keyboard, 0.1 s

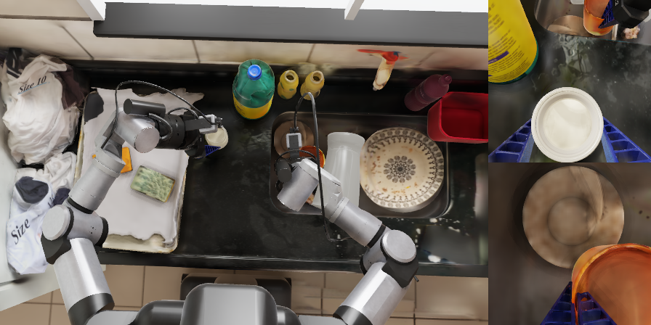R 154 1345 168, 3 92 38, 99 -7 9, 5. L -80 1211 222, 68 73 8, 12 0 -99, 62. Camera 1442, 0 99 12, 100 0 0

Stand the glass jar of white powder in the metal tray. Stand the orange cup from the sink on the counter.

R> a1 r1 x5 L> a1 r1 x41
